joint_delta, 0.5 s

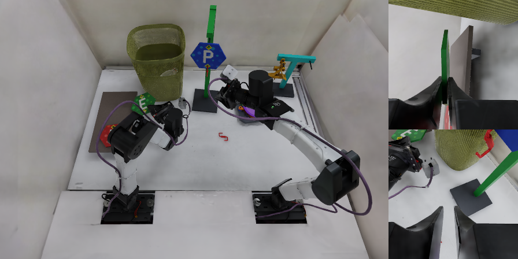R joints 29 76 66 -9 -22 -19, 344 -53 278, 58 75 -32, 81 -55 18, 16. L joints -35 112 42 64 -65 67, 401 232 123, 86 51 -6, 10 -28 -95, 6. Camera -190 44 943, 50 -1 -87, -1 -100 0

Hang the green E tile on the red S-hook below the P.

R568498564368657648505 L385407441400497304494
